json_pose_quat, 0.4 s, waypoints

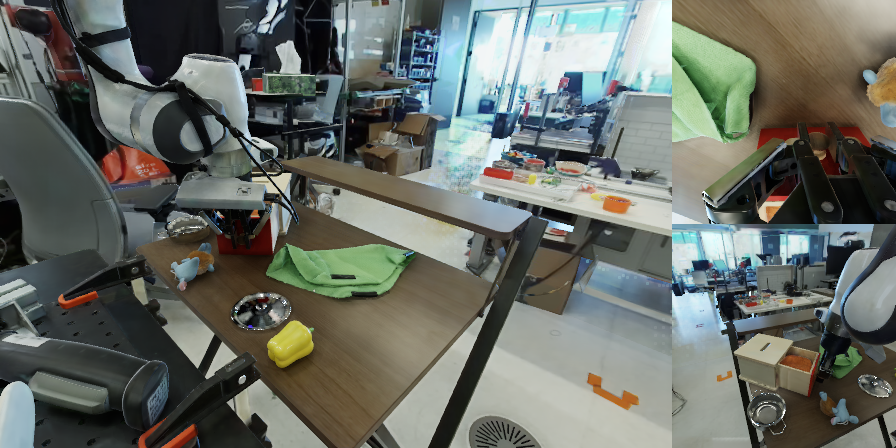R 555 225 44, 15 14 -98, -72 70 -1, 23. Camera 244 -341 372, 66 63 -41, 70 -71 3
{"arm": {"position": [0.555, 0.225, 0.044], "rotation": [0.095, -0.388, 0.916, 0.036], "gripper": 0.023}}

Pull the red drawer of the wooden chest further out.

{"arm": {"position": [0.555, 0.226, 0.045], "rotation": [0.095, -0.389, 0.916, 0.040], "gripper": 0.000}}
